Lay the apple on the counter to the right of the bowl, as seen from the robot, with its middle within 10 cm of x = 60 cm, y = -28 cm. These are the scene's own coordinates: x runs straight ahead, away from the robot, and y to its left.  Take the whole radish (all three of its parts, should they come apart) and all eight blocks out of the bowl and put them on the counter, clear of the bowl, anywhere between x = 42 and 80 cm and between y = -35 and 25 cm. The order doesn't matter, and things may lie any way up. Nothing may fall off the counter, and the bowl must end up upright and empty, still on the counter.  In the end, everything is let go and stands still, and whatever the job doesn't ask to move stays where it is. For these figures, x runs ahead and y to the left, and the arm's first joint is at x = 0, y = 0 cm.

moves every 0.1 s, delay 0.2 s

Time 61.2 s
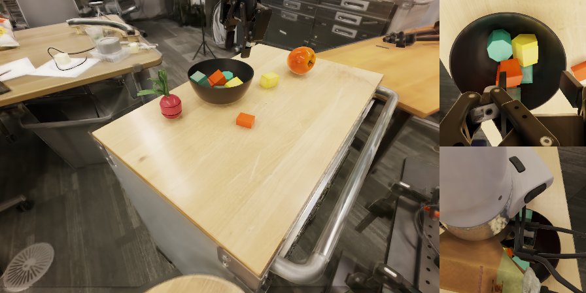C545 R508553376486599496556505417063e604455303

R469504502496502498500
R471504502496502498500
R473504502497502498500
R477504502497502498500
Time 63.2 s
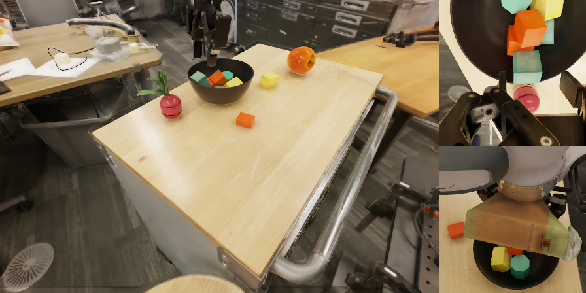C545 R490557372489599489557497418063e593466311

R502498499
R502499499
R502500499
R502500499
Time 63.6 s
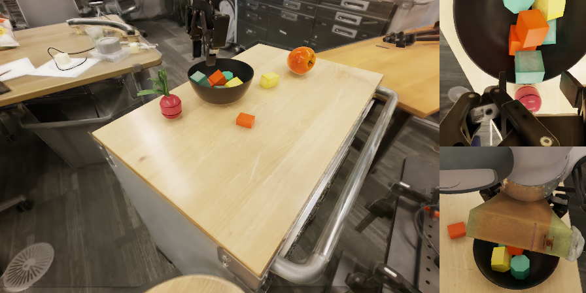C545 R490557373489599489556497418063e592466311

R502500499
R502500499
R502500499
R502500499
R502500499
R502500499
R502500499
R502499499
R502499499
R501499499
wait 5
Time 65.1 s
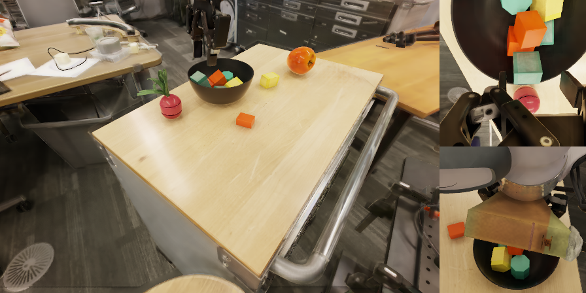C545 R491556372490599489556497418063e592466311

hold
R497506501
R495512501
R494519501
R492523501
R492520502
R492519502
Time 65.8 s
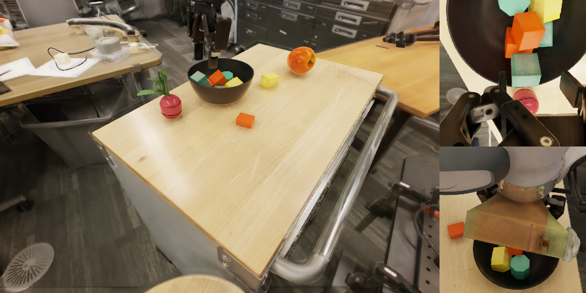C545 R491558372490599488557496418063e592466311

R492517503
R493516503
R493515503
R494514503
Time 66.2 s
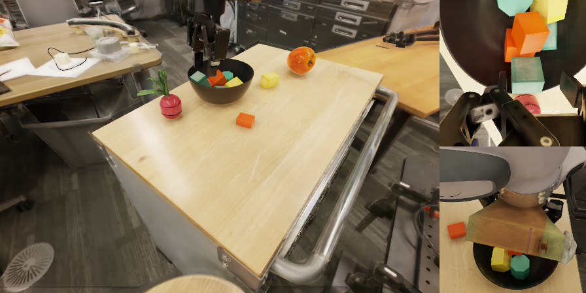C545 R491563371490599488557496418063e591467311

R495514502
R495514502
R495512502
R495510503
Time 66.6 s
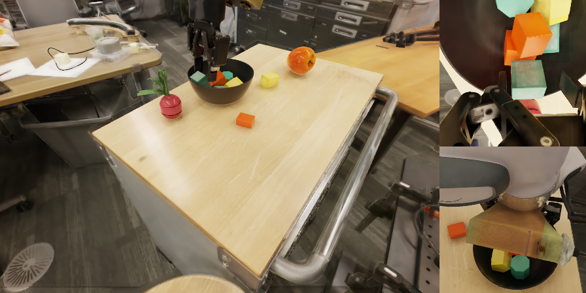C545 R491566371490599488557496418063e591467312

R494507503
R494506504
R494505504
R494505504
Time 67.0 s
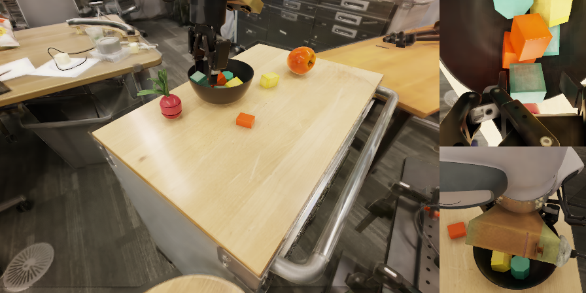C545 R491567370490599488557496418063e591468312

R494505503
R495504503500500501460
R496502502500501501460
R497499502500501501460
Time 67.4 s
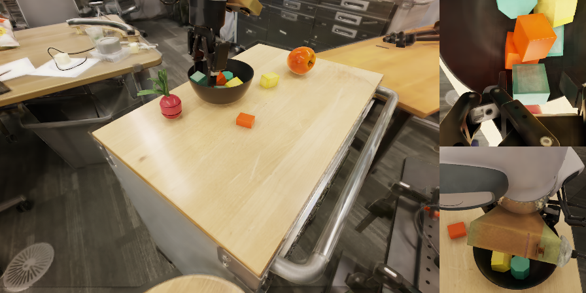C545 R490568371490599489557497418061e591468312

R498498501500500500460
R498498501500500500460
R499498500500500500463
R500499499499500500463
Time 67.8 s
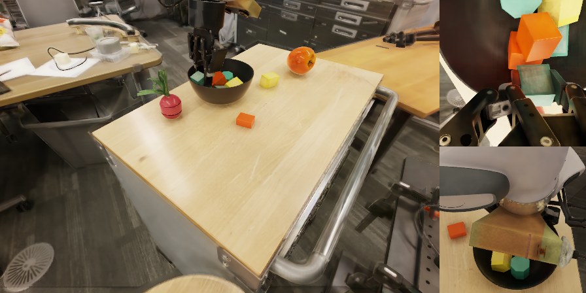C545 R489569371489599489557498418038e590468312

R500500499499500500463
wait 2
R501499498
R501499498
R501499498
R501499498
hold
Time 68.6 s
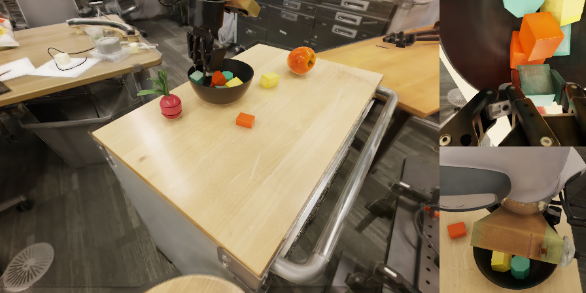C545 R489568371489599489557498418037e590469312

hold
hold
hold
hold
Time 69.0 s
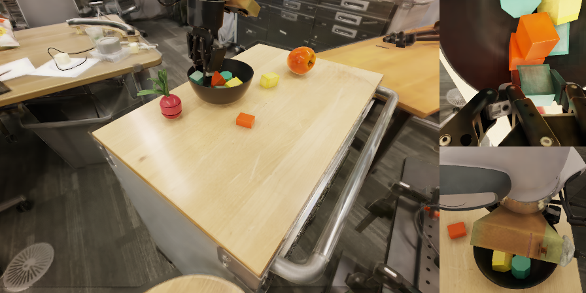C545 R489568371489599489557497418037e590469312

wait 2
R501488500
R500477499499500501490
R499460489498500503490
R499446479497500506490
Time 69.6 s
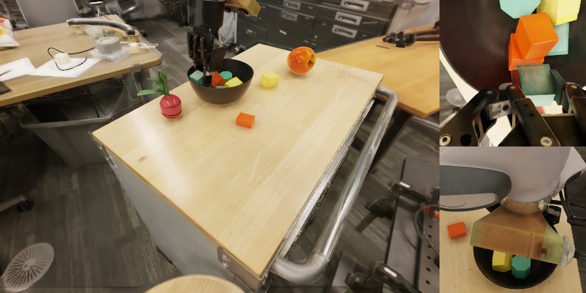C545 R489568371489599489557497418037e591468312

R499453464496500507490
R501466454496499507490
R505483449497499506490
R506502449497499505490
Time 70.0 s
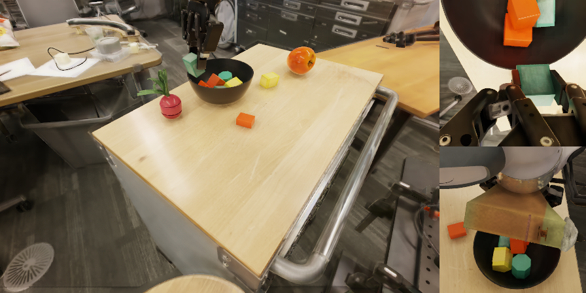C545 R486555367483598485556497417037e593464310

R506515452498499506490
R507522456499499506490
R508531465499499507490
R508535473499499507490
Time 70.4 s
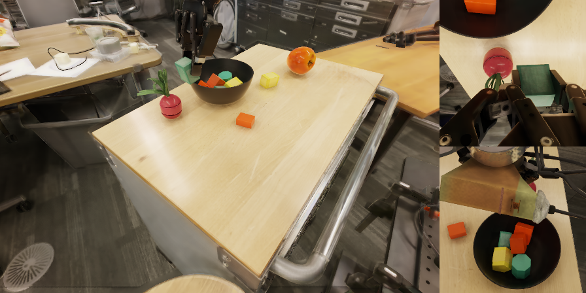C545 R485554352479596480557495418037e597459305

R509536481499499507490
R509528489500499506490
R507524494501499506490
R504521497501499506490
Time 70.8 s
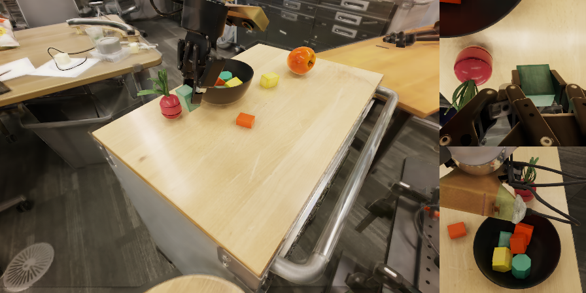C545 R485564343475594477557495418037e597458303

R502520498501499505490
R502519499500499505490
R501516500500499504490
R501514501501499504490
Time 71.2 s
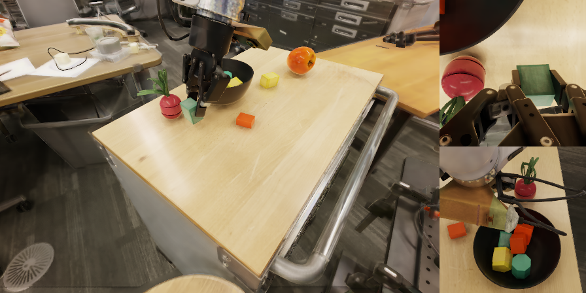C545 R486570341472593476558496418037e598458304

R500513502501499504490
R500512501501499504490
R500512501501499503490
R501510502502499503490
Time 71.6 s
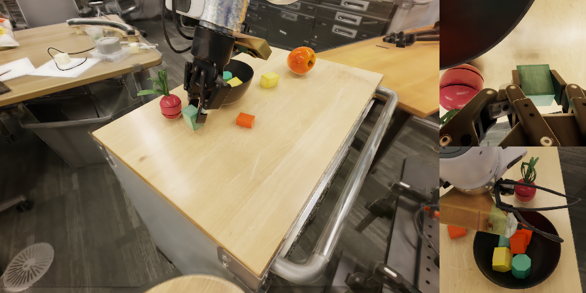C545 R486574341471593475558496418037e597459306

R501507502502499503490
R501505502502499503490
R501503502502499503520
R501503502502499503520
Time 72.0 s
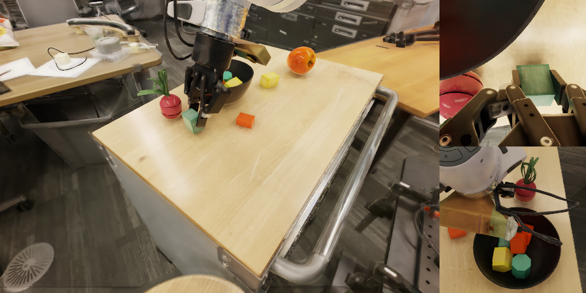C545 R486576341471592475558496418037e597460307

R501503502502500503520
R502503501501500502513
R503501500
R502499499
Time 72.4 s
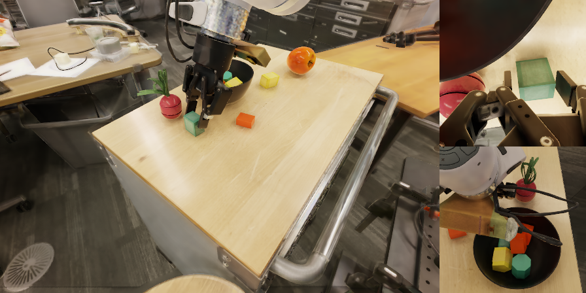C545 R486577341469592476558498419055e597460307

R501498500
R501498499
R501498499
R501498499
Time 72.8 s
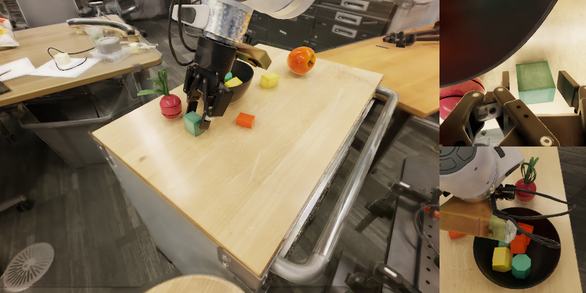C545 R486577341468592476558499419057e597460307

R501498500
R501498500
hold
hold
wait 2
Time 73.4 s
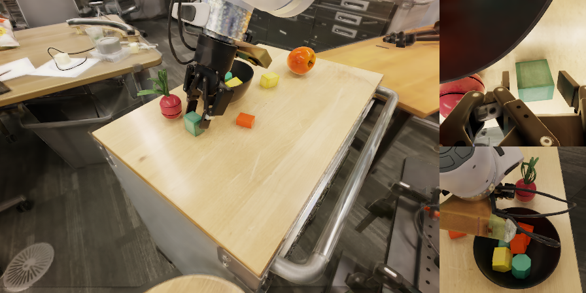C545 R486577341468592476558499419057e597460306

R501492501500502499500
R501484503499505499500
R502478504498513499500
R503475505496520498500
R505475505495524497500
R506476506495526496500
R506477508495528495505
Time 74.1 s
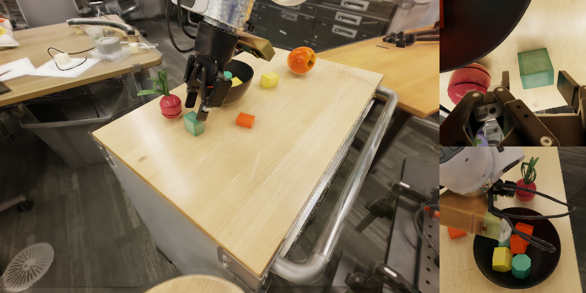C545 R486571343465591478549497413057e599458304

R505479509496528495505
R504480510496529495500
R504482511496529495500
R504484514496529495500
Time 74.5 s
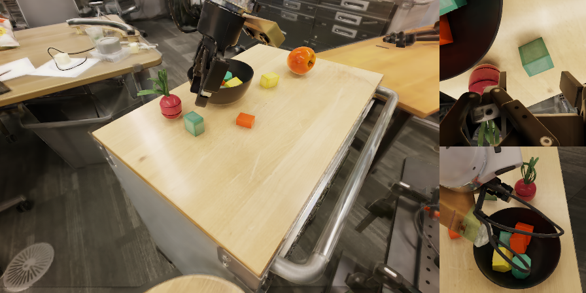C545 R487564346464592483524491403063e601454300

R505486516497528495500
R505489519497528494500
R506491521498528493500
R506494522498528492500
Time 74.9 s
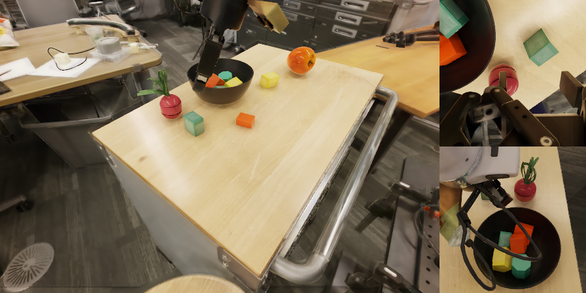C545 R489559350463592488497486401062e603452297

R505495523498528492500
R504497525498527492500
R503498526498527492500
R503500526498527491500
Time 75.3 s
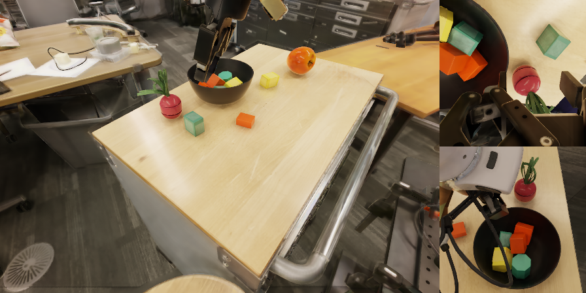C545 R492556355466594494469483406062e603451295

R503501526497527490500
R502503526497527490500
R501506527497527489500
R501508528497527489500
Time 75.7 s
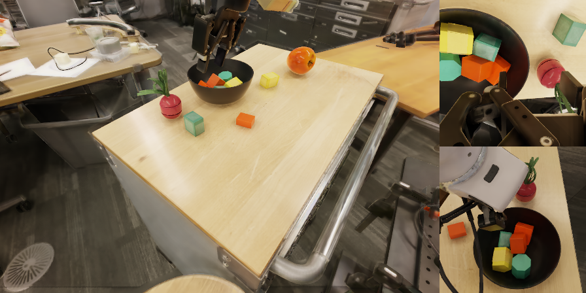C545 R495555362471596500445483419062e603451295

R500510529497526488500
R500510529498526488500
R499510530498526487500
R499510530498527487500
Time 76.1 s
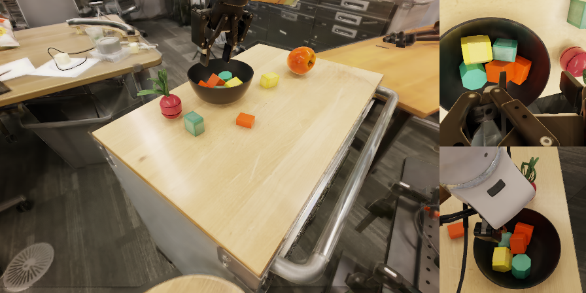C545 R497555368479598502424485437062e600453297

R499509530499527487500
R500510531499526486500
R500510531499526486500
R500510531500525486500
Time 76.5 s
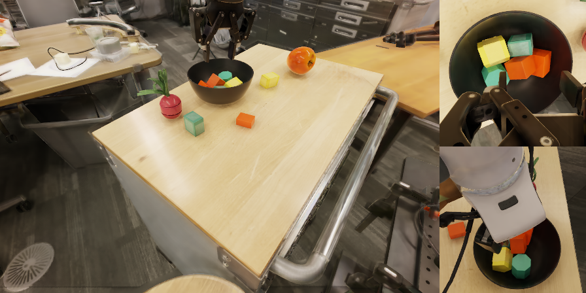C545 R499556374488599502410490458062e596457300

R500510530500524486500
R499510528501522486500
R499510526501520486500
R498510524502518487500
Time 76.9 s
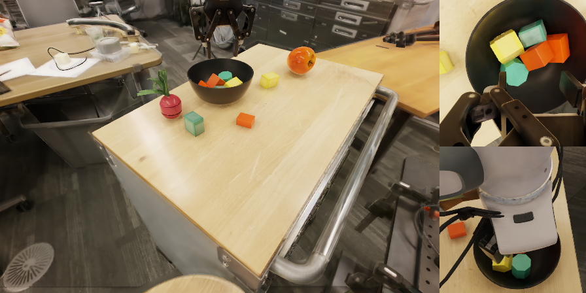C545 R502557380498600500402498481062e591462304

R498511522502516488500
R497510518503511490500
R497511514503507492500
R498513511503505493500
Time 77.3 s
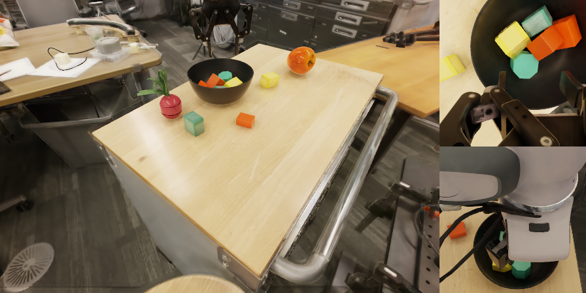C545 R502558385506600497400506497062e587468307

R499514509503504493500
R500515508503503493500
R500514507504503494500
R500511507504502494500
